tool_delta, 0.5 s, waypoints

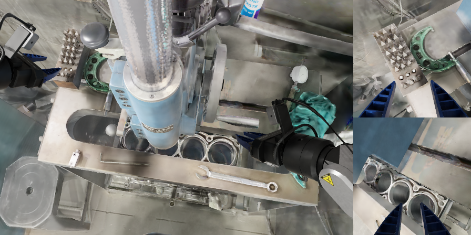R 178 782 201, -53 73 44, 85 40 36, 26. L -345 733 389, 38 78 50, 80 0 -61, 50. Camera 878, 0 95 31, 100 0 0

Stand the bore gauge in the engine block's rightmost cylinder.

R563639499448489538499 L500500500500500500501
